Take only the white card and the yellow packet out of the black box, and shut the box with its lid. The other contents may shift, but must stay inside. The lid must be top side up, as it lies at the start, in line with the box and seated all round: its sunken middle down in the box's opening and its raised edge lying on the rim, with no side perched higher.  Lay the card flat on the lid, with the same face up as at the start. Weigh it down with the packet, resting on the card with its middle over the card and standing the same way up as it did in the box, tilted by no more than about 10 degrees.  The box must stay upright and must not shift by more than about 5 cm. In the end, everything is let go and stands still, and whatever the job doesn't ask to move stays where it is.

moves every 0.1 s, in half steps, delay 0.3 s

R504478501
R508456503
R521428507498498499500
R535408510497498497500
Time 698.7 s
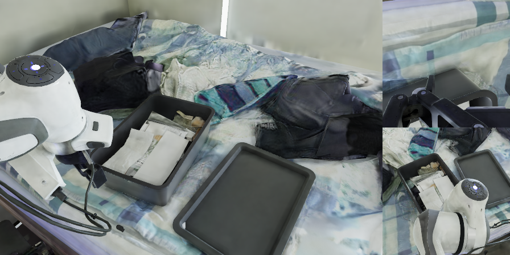C541 R434629356486596525423474558088e357534260

R573424521488492492500
R608450531481486487500
R633480542473482486500
R652500551469476487500
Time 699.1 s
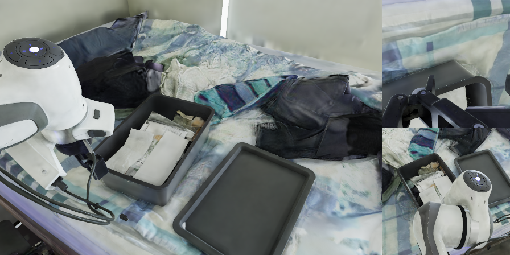C541 R437621357487596525422475557088e358534262

R655510552469476487500
R654510550469476487500
R632506542474480491500
R611500534477482492500
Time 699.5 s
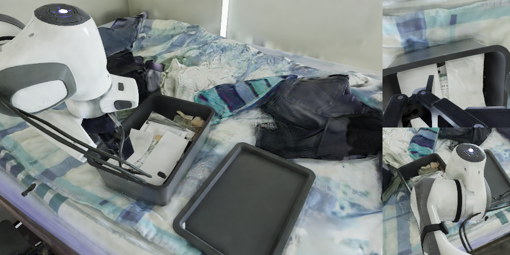C541 R453616362494599515416487553088e367530273

R573494521485488495500
R545490509491492497500
R525488502494494498500
R514486496
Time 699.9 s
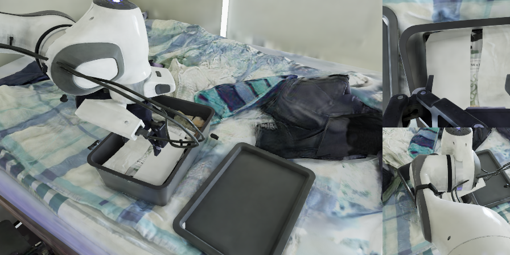C541 R471619368499600503412497547088e379528290

R510486495
R508488496
R507490498
R504496499
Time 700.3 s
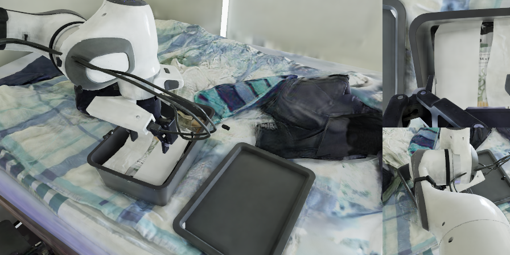C541 R474619369500600501411499545088e382529294

hold
hold
hold
hold
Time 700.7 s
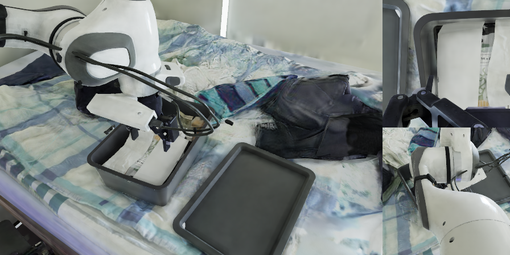C541 R475617369500600500410500544088e382529294

hold
hold
hold
R506522506504500499500
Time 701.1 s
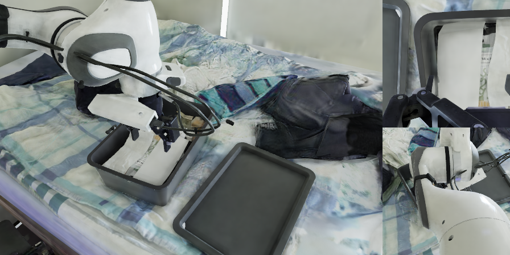C541 R475618369500600500410500544088e382529294

R514544513511502500500
R520570522515502499500
R519584526520502498500
R512570521515502499500
R503560516513502500500
R497550514511502500500
R495534513511502500500
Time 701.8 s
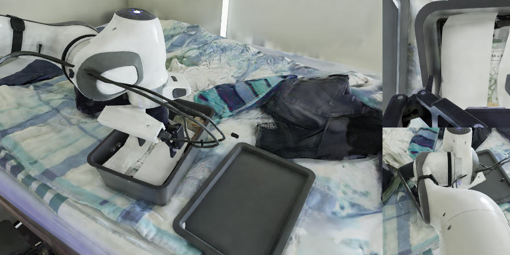C541 R479625371501600504410499544088e384529297

R494534511508502501500
R493532508508502501500
R493528508508502501500
R493528508508502501500
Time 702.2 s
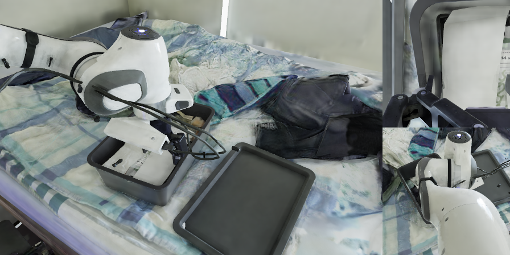C541 R480632372501600505410499544088e386530299

R493526508508502501500
R493526508509502499500
R493526508509502499500
R493528508508502501500
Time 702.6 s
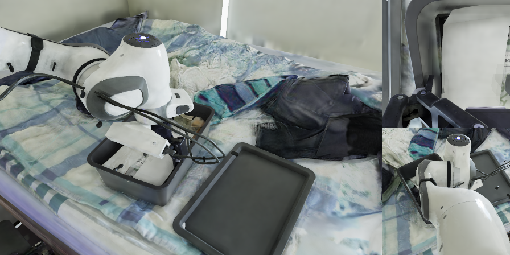C541 R480635372501600505410499544088e387530301

R494524506508502501500
R494518506506502500500
R494514504506502500500
R494510504506502500500
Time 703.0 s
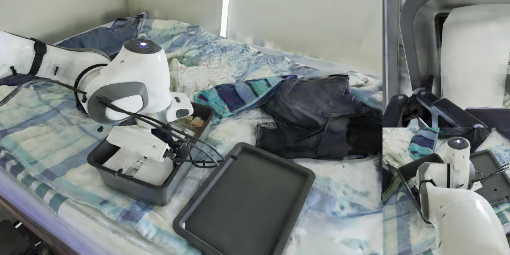C541 R480638373501600506410498544088e388531301

R494510504508502501500
R496508505509502499500
R495508502506502500500
R496504501
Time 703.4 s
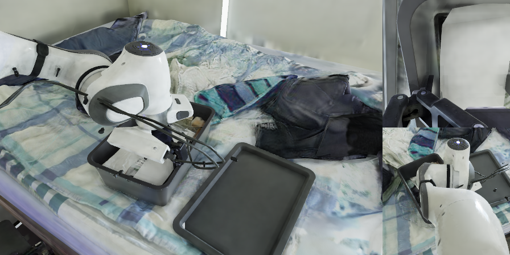C541 R480639373501600506410498544088e388531302

R496500499
R498496499
R496496499
R496496499
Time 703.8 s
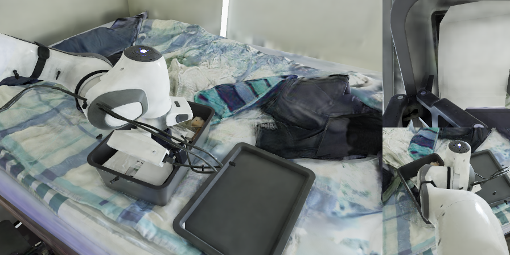C541 R479641373501600508410497544088e388531302

R497496497
R498496499
R498496499
hold
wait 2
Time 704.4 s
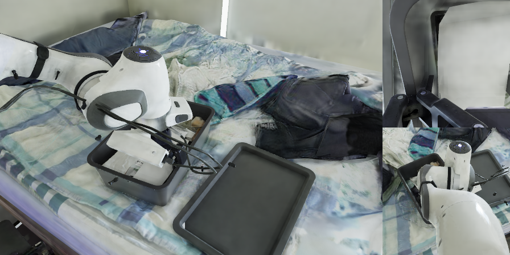C541 R479640373501600509410497544088e388531301

hold
hold
R500502500500500500460
R500502500500500500460
R500500500500500500460
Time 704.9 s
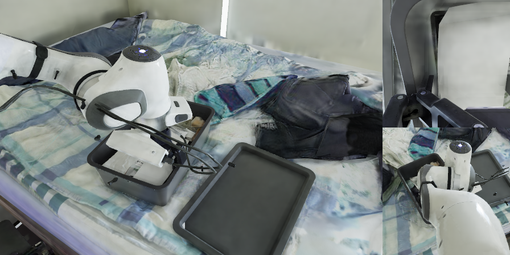C541 R479640373501600509410497544088e388531301

R501504498498500499460
R501502498498500499460
R502502501498500499460
hold
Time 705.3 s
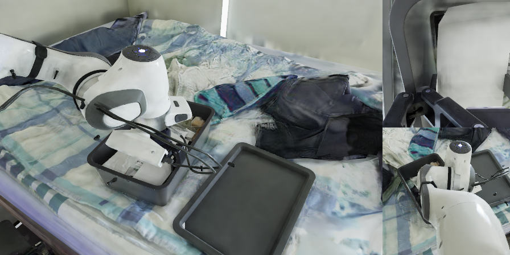C541 R479640373501600509410497544080e388531301

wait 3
R503478499
R503454499
R503426499
R501400498
R506386494
R512382491
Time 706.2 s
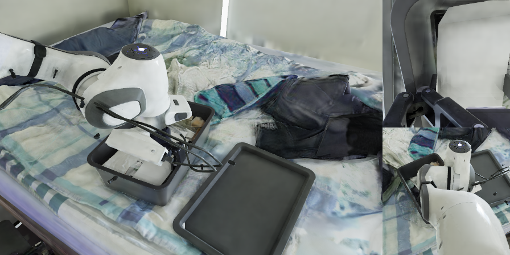C541 R479638374501600509410497544080e387530300

R551408475497508501490
R585436462494512500490
R619468450492514499490
R639488447489514500490
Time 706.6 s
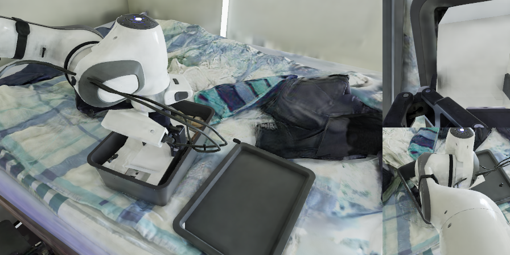C541 R480624373502599510410497543080e385530297

R649500450489512500490
R652504458490510503490
R652502464492510504490
R652500466492510504490
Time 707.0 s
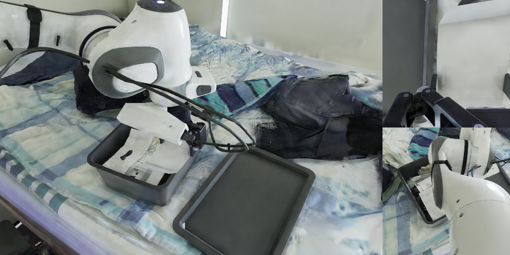C541 R495617365504600508413499549080e389531299

R651510468493508502490
R646520470493508502490
R626554478495506502490
R606580486495504502490
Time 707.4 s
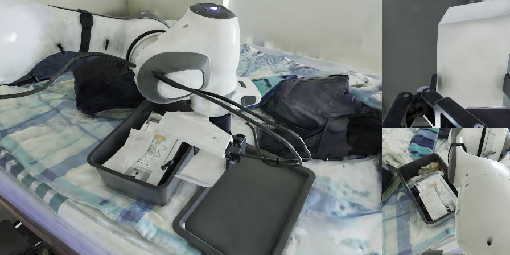C541 R515618356504600504416502555080e401536308

R575606497
R556618505
R542614513
R533604514
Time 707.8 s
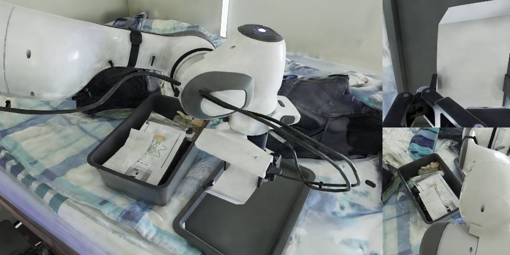C541 R532627350504600501419503558080e413545314

R523580514
R515560512
R511540512
R506526513505498498490
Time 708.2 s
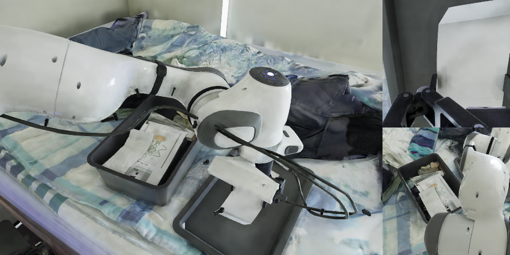C541 R537646349503600498419503559080e421552319

R504512512505498498490
R504504512505498498490
R504500512
R504498512
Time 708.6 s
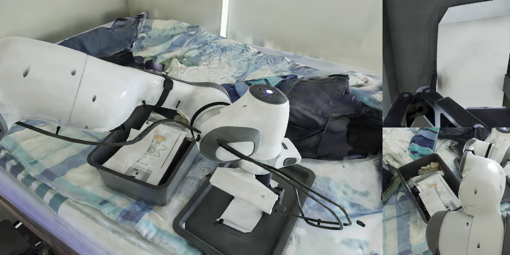C541 R538653349503600498419504558080e423555320

R502498511
R502498511
R501500509
R500500506
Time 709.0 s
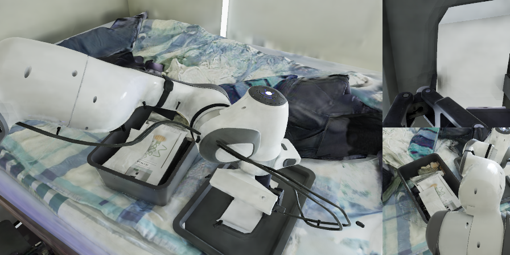C541 R538654349503600499419504558080e423555320

hold
hold
hold
hold
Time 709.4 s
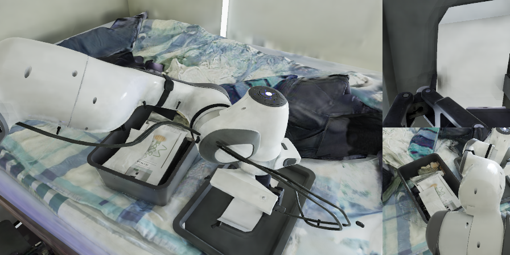C541 R538653350504600500418503558080e423555320

R500500500500500500514
R500500500500500500508
R500500500500500500508
hold
hold
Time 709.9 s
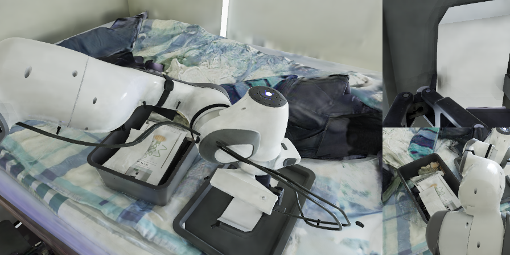C541 R538653350504600501418503558082e423555320

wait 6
R500476500
R500452500
R497420503
R494392506
R484366516
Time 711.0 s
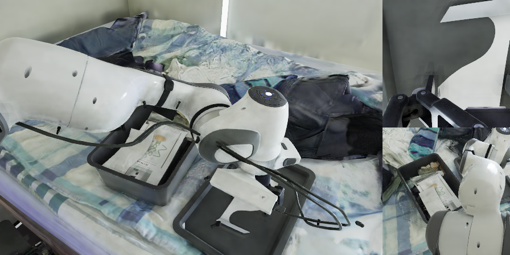C541 R538653350504600501418503558088e423554320

R477348524
R464352543494502504500
R456364561492502504500
R442406586490500503493
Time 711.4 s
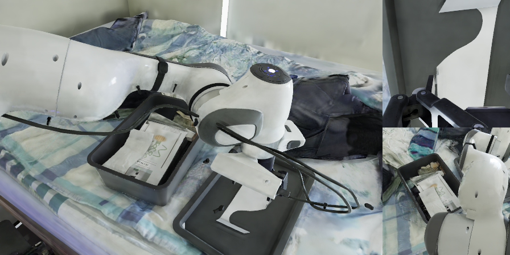C541 R538639353505600504418502557088e420552319

R434446604490498503493
R428480615490496503489
R427498619490496505495
R428504615490496505491
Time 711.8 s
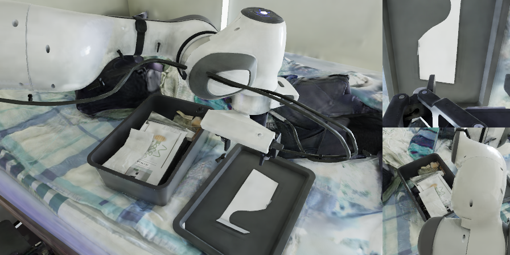C541 R531621365504600505416501554083e415548319

R431504614490496503495
R437506614489496502490
R438506616489496500495
R444506612489496500491
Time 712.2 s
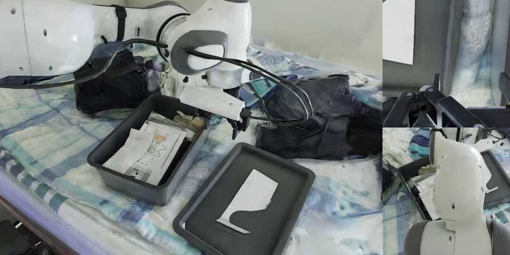C541 R518620387501600505413499549073e412548324

R450506607489496500495
R464504585489498500494
R477502566490500499500
R496500535490504499500
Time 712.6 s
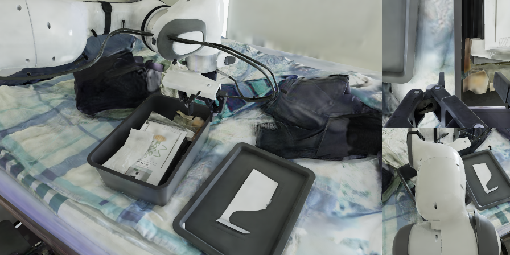C541 R506622407499600504410497544062e410551330

R507496511491506497500
R514494496491506497500
R514494490492506497500
R513494488492506499500
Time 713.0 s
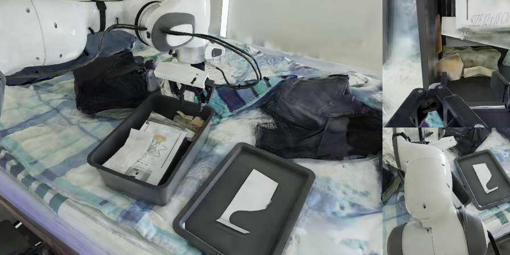C541 R500623418498600504409497540058e410554335

R511494487492506499500
R512496491494506498500
R508498496
R504500501
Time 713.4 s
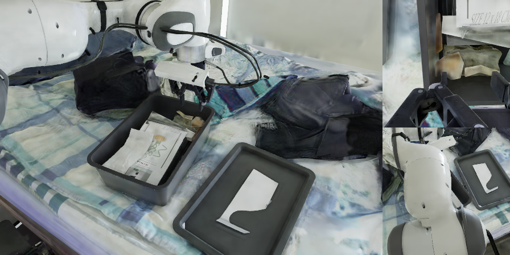C541 R500623418499600502409498541058e410555336

hold
hold
hold
hold
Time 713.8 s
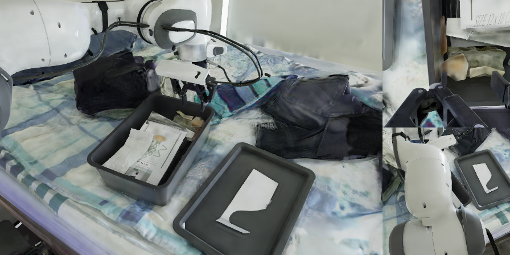C541 R502623417500600500410500543058e411556336

hold
R498522499
R496546499
R496564499
R498574499
R498570499
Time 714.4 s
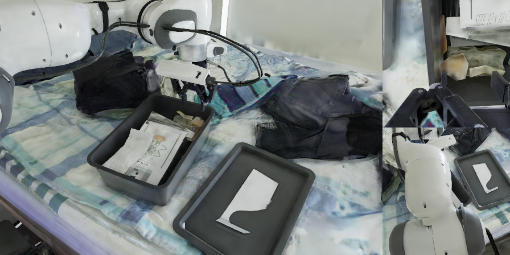C541 R501623417500600500410500543058e411557337

R496562499
R496552499
R496544499
R496530499
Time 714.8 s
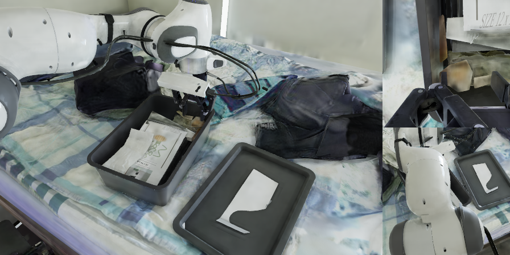C541 R502633417499600499410499543058e412558338

R496518499
R496508499
R496504499
R492502497
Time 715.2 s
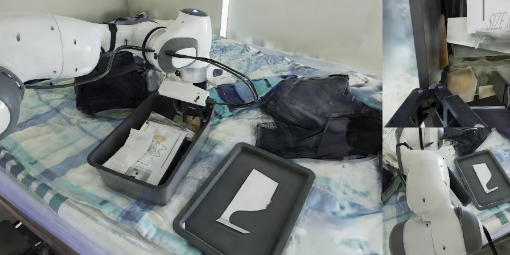C541 R502639417499600499410499544058e412559338

R491498495
R491496495
R494494494
R498494495
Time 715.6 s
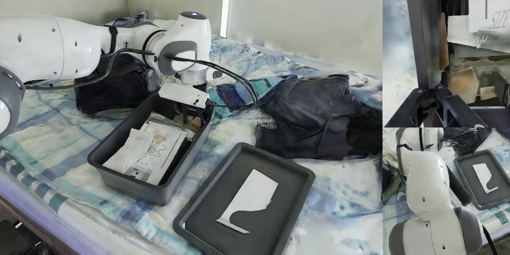C541 R502641418500600500410500544058e412559338

R499496497
hold
hold
R501504503
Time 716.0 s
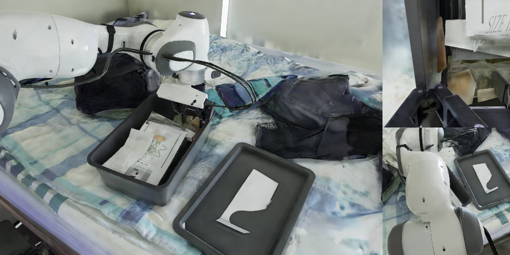C541 R501640417500600500410500543058e411557337

R503502503
R503502503
R503502503
R503502503
R503502503
R503502503500498500460
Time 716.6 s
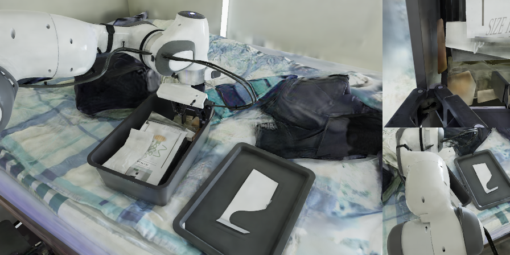C541 R501640417500600500410500543058e411557337

R503502503500498500460
R503502503500500500460
R503502503500500500460
R503502503500500500460
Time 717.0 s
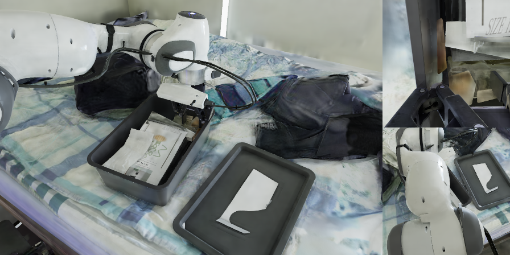C541 R501640417500600500410500543050e411557337

R503502503498500499460
R503502503498500499460
R503502503498500499460
R502502501498500499460
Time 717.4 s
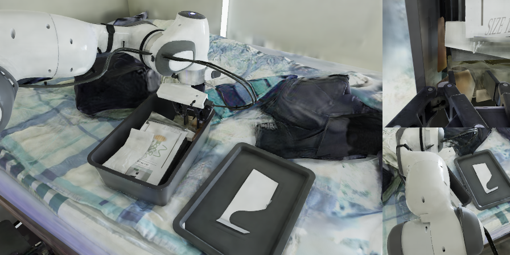C541 R501640417500600500409499542041e411557337

hold
hold
hold
hold
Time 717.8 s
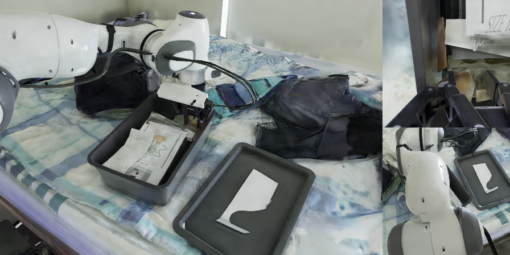C541 R501640417500600501409500542041e411557337

R499478497
R499454497
R499426496
R501404496
R502392494
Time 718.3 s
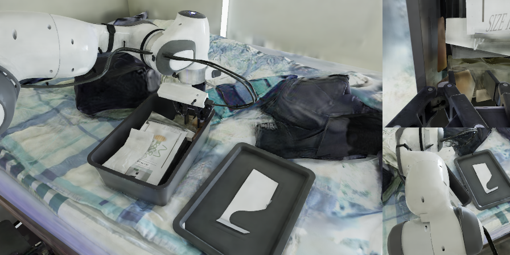C541 R501639418500600500409500542041e411557338

R501388492
R498382487
R498378482
R490374475
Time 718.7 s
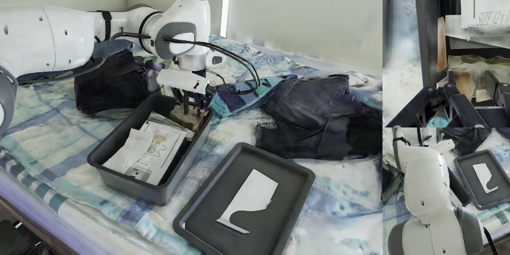C541 R501628418499600500409500541041e411557337

R483372471
R442402459502504501490
R405432450
R368462441502506501490
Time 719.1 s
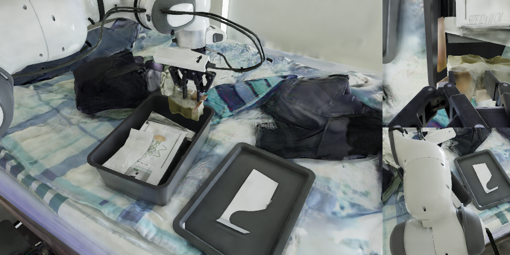C541 R500612417499600500409499541041e411556336

R341482434504504501490
R325492426506504502490
R319498418506504502490
R318502415506502500490
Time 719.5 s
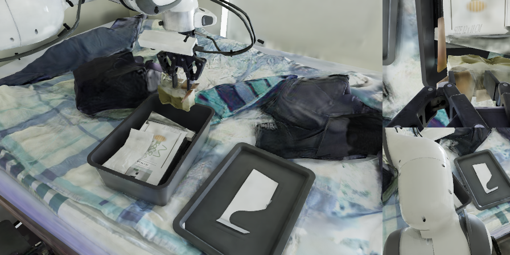C541 R491602414500600500409500541041e405548331

R318504415508502501490
R320504416509502499490
R322504417510502497490
R325504418508502496490
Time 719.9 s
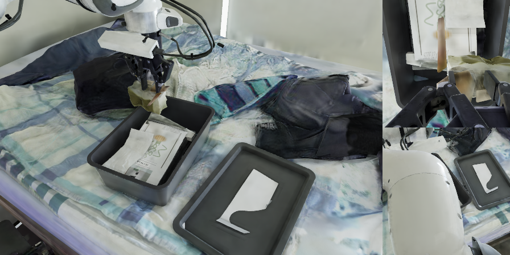C541 R469601408498600501409498542041e391535316

R329504419508502496490
R333506420508502494490
R339506422510502495490
R354530426509502493490
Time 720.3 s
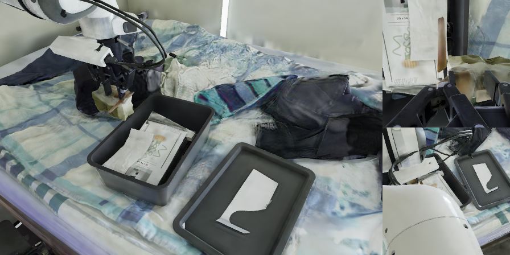C541 R445601400496600502409496542041e380529298

R369552431509504493490
R407588444508504494490
R439614456506504494490
R466630465506504496490
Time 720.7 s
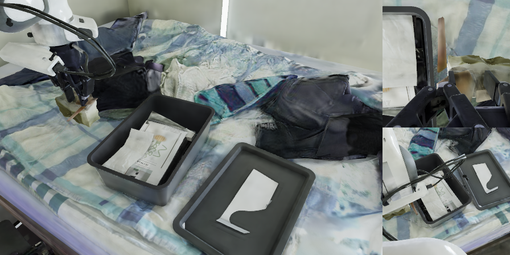C541 R423601393496600504409494542041e371528282

R476636472504502495490
R478622478504502495490
R481608483
R483582488
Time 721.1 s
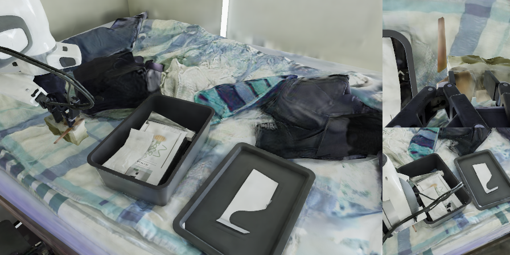C541 R415617388497600506409495542041e368529276

R487562489
R488542492
R490532492
R489520494
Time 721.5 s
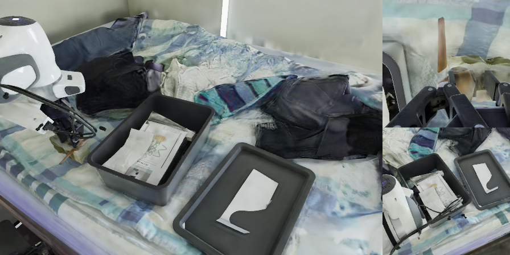C541 R413632387497600506409495542041e369529278

R489514494
R489508494
R490506492
R490506492
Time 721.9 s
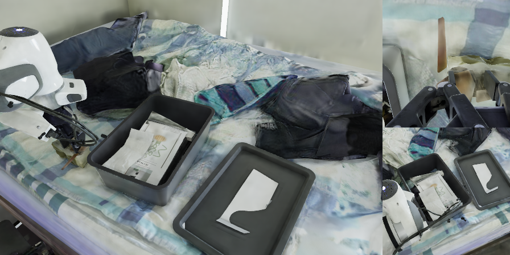C541 R413637387498600506409495542041e369529279

R490506492
R490504492
R493500491
R493500489
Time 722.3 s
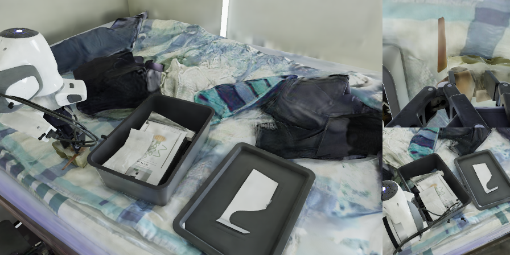C541 R413637387498600506409496542041e369529279

R497500490
R498500493
R501502496
R503502497
